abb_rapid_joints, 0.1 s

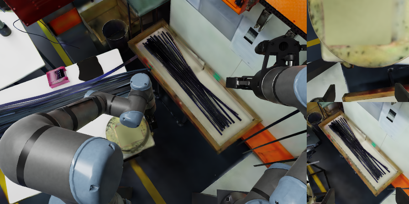R joints -41 -53 -111 -86 70 44, 369 -227 512, 47 3 -88, 3 -100 -2, 88. L joints -100 -107 -128 -44 83 -126, 369 72 70, -17 -9 -98, 89 42 -19, 87. Camera 77 -1 1072, 36 6 -93, 8 -100 -4
T_ROB_R: MoveAbsJ [-40.6,-53.1,-110.5,-85.9,70.1,44.0], vmax, fine, tool0;
T_ROB_R: g_MoveTo 87.6;
T_ROB_L: MoveAbsJ [-100.5,-107.3,-127.9,-43.6,83.2,-126.1], vmax, fine, tool0;
T_ROB_L: g_MoveTo 87.2;

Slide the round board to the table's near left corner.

T_ROB_L: MoveAbsJ [-100.2,-110.0,-128.5,-40.4,83.3,-125.9], vmax, fine, tool0;
T_ROB_L: g_MoveTo 87.6;
